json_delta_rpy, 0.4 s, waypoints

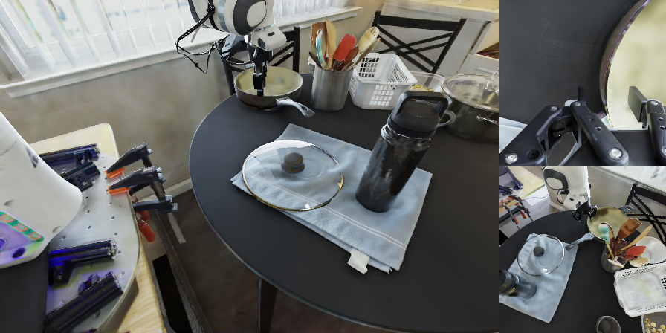R 619 272 101, 11 12 -99, 64 75 16, 50. Camera 210 -402 481, 33 65 -69, 87 -49 -4

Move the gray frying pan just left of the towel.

{"arm": {"position": {"x": 10.2, "y": 9.2, "z": -61.6}, "rotation": {"roll": 0.2, "pitch": -0.6, "yaw": -0.4}, "grip": 0.42}}
